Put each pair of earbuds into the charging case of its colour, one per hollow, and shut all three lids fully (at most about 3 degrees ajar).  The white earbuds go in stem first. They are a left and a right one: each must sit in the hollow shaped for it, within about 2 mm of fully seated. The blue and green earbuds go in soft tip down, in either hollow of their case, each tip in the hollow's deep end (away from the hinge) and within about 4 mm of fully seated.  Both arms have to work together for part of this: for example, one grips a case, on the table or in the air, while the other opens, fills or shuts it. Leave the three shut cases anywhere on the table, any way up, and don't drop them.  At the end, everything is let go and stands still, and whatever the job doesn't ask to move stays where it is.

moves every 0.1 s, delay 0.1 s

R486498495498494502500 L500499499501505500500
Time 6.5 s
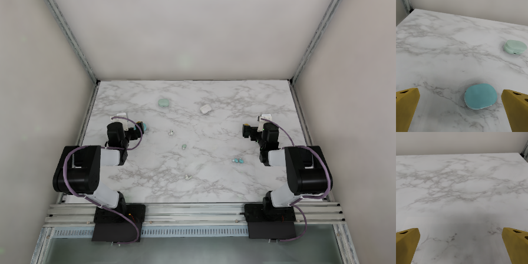C560 R573719390498546589600502501094 L420718390493545589599493512095

R473497489496487503500 L499499499501509501500
R462495484494481505463 L499499498501513501461
R454490481494477506463 L501498497502516502461
R450490480494476507481 L505498496502518502480
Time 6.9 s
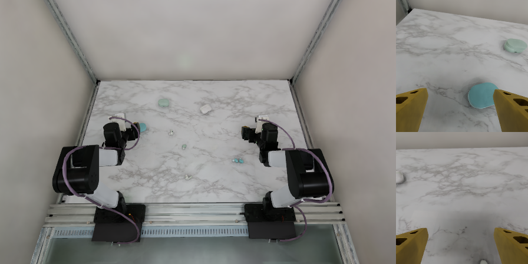C560 R567719387488550586599505511067 L418719390497545589599492507066

R449491479493477506500 L507498495502518502500
R457490484494480506500 L508497496502516502500
R457486486496482505500 L508497496502516502500
R457482487497482506500 L507498495502516502500
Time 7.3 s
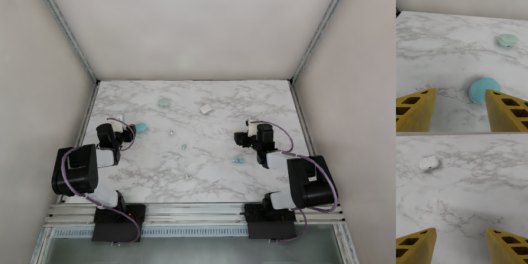C560 R554720380468556576595513530057 L417719389507545589600493495056

R455481486498482506500 L506499494502515502500
R455479486498483507500 L506500494501515502500
R454479485497483507500 L507501493501515502500
R453479485497483507500 L506502493500515501500
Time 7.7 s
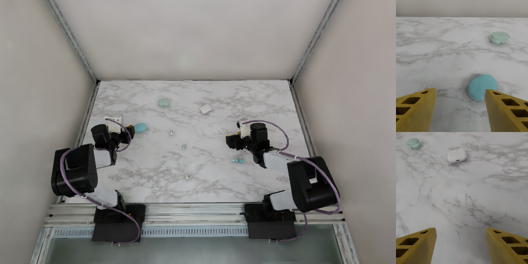C560 R543720376456559568589518542057 L417718388515543589599495486056

R453478484497483507500 L507503494500515501500
R453480483496484508500 L507503495500516501500
R454482483495484508500 L507502497501516501500
R454483482494484508500 L506501499502516501500
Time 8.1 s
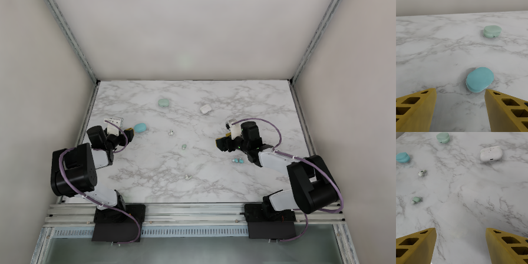C560 R527717370441559555578524558057 L417720385525544586597496475056

R454486482493484508500 L506500500502516501500
R457488483492484507500 L506499500502515501500
R456488482492483507500 L507500500502516501500
R457487482492482507500 L507502499502516501500
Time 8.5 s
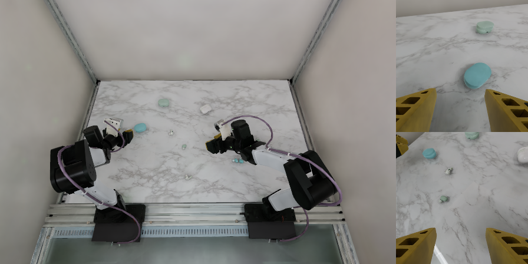C560 R515715365430558542566531568057 L418721385533544584593497464056

R462487483493484507500 L507503499501515500500
R466488484492484507500 L508504500501515500500
R470489485493485506500 L508503501502514500500
R472489487493485506500 L508503501502513499500
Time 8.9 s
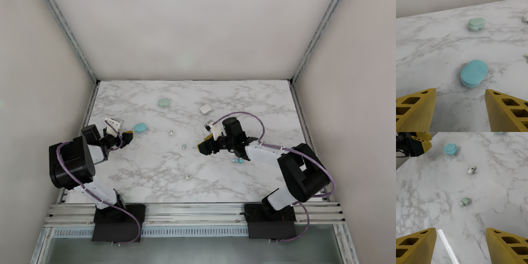C560 R505713362423557529555537575057 L418722385541544580589499455056

R476489487494487505500 L507503500501512499500
R480490488495488505500 L506502501501511499500
R483491489496488505500 L505501501501510499500
R484491490497488504500 L505502500501509499500
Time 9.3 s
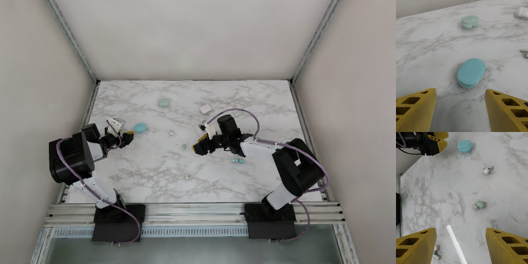C560 R499712359418555516545544577057 L420724386548544576585500447056

R484491491497489504500 L506503500501509498500
R484490491497489504500 L506502500501509498500
R484491491497489504500 L505502501501509498500
R487492492498491503500 L504500500501507498500
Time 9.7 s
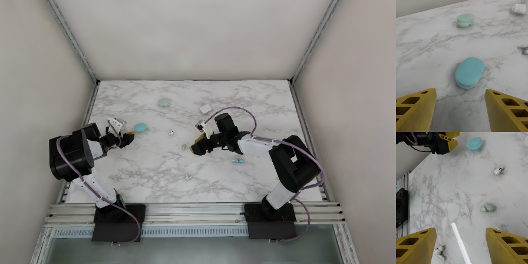C560 R496712358416553509538548579057 L421725387551544574582501443056

R490492493498493503500 L504499499500506497500
R492492494499494503500 L504499498500505497500
R493492496499495502500 L503499498500504497500
R493493496499496502500 L502498499500504497500
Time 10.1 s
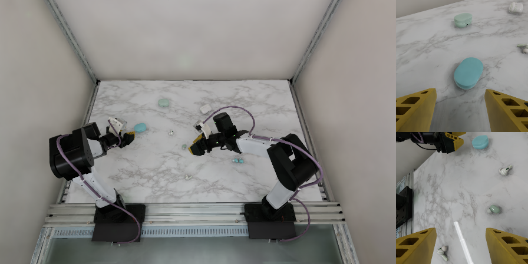C560 R494712357415552505535549580057 L421726387553544573580502441056

R494493497499496502500 L502499498500504497500
R495494497500497502500 L502499499500503498500
R497497498 L502499498
R499499498 L502500499
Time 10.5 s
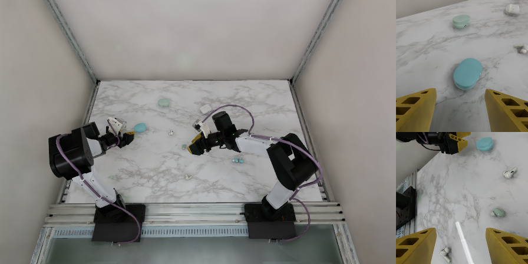C560 R493710357414551503532550581057 L421725387555543571579500439056

hold
hold
hold
hold
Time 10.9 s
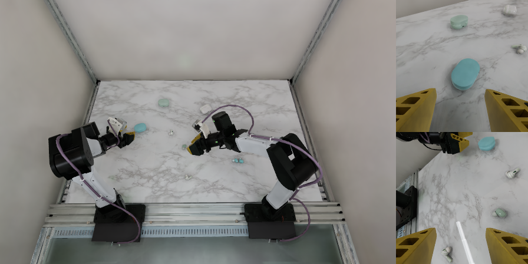C560 R493710356414550502531550581057 L422725386556543571578500438056

L504508502
L508515504
L510519507
L510515510
L508510510503498501500
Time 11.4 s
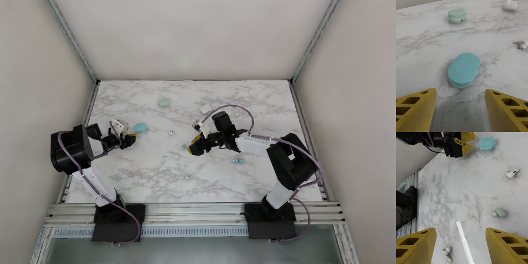C560 R493710356414550502531550581057 L423731387558543569577497437056

L505507511503497502500
L503506511503497502500
L503506510502497502500
L502505510502496502500
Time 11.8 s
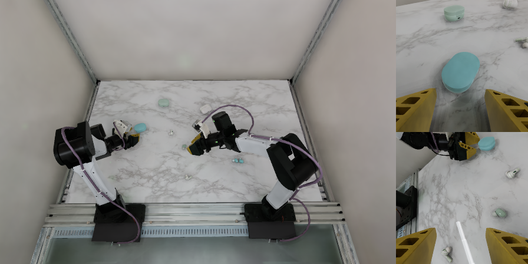C560 R493710356414550502531550581057 L426734388559542569577497436056

L501504511502496503500
L500501510502496503500
L500501510502496503500
L499501510502496503500
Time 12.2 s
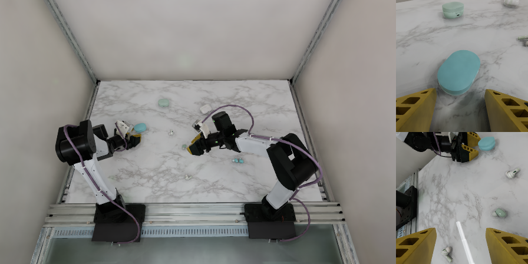C560 R493710356414550502531550581057 L427736389559542569577497436056

L499501509502497502500
L499501508501497502500
L499501507501496502495
L500501505500496502495
